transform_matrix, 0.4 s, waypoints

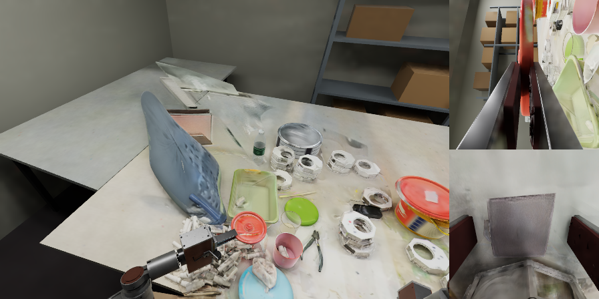R 231 -526 13, 1 0 -100, 90 -44 1, 67. L 419 -29 208, 43 -90 -1, -1 1 -100, 5. Base. Camera 57 -1 838, 78 0 -62, 1 -100 1
right matrix: 0.442 0.897 0.014 0.231 0.897 -0.442 -0.004 -0.526 0.003 0.014 -1.000 0.013; gripper: 0.067
left matrix: -0.902 -0.006 0.432 0.419 -0.432 0.008 -0.902 -0.029 0.002 -1.000 -0.010 0.208; gripper: 0.005
base: 0.000 0.000 0.000

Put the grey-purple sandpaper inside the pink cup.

right matrix: 0.442 0.897 0.014 0.231 0.897 -0.442 -0.004 -0.527 0.003 0.014 -1.000 0.013; gripper: 0.028
left matrix: -0.902 -0.005 0.431 0.419 -0.431 0.007 -0.902 -0.029 0.001 -1.000 -0.008 0.208; gripper: 0.000
